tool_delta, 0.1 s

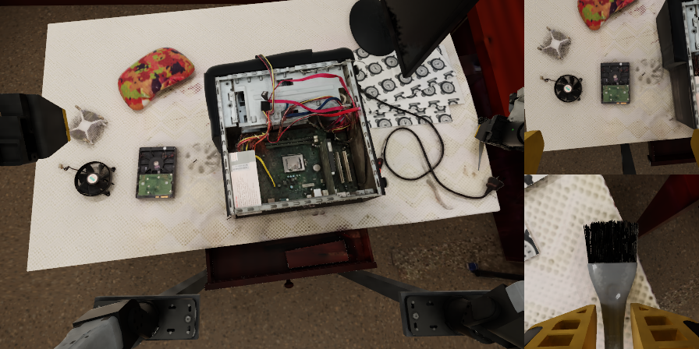R 608 657 273, 11 93 35, 95 1 -32, 17. L -283 274 124, -2 89 45, 100 1 3, 93. Camera 706, 0 97 24, 100 0 0

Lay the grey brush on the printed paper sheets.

R556476486503506492483 L500500500
